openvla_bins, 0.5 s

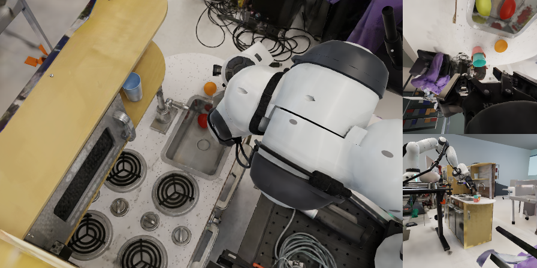R 108 -182 1127, 7 -15 99, -99 -10 5, 67. Camera 1045, 0 -45 -89

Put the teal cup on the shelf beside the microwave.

128 128 129 128 128 128 193
